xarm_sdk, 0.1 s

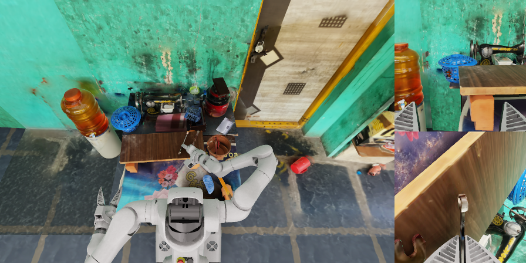R 515 38 161, 65 50 -57, 21 61 77, 4. L 203 467 197, 98 3 -21, 3 -100 0, 108. Camera -163 -19 1507, 51 -3 -86, -1 -100 3
right.set_servo_cartesian([515.4, 38.3, 160.6, 126.9, 16.9, 139.9])
right.set_gripper_position(30)
left.set_servo_cartesian([202.6, 466.8, 197.3, -179.0, -77.8, 0.9])
left.set_gripper_position(763)

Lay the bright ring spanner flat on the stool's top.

right.set_servo_cartesian([514.1, 39.5, 158.4, 126.8, 17.0, 140.2])
right.set_gripper_position(0)
left.set_gripper_position(780)
